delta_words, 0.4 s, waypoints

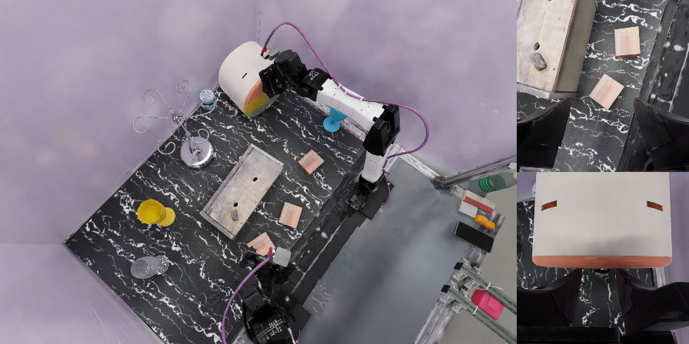R 52 839 588, -53 62 58, 74 1 67, 50. L 34 855 -19, 20 57 79, 92 16 -35, 91. Camera 1056, 1 96 28, 100 -1 0

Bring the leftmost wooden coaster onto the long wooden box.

R right 3 up 3 away 3 tipaway 0 L down 77 away 6 tipnear 10 cw 22 tipleft 1
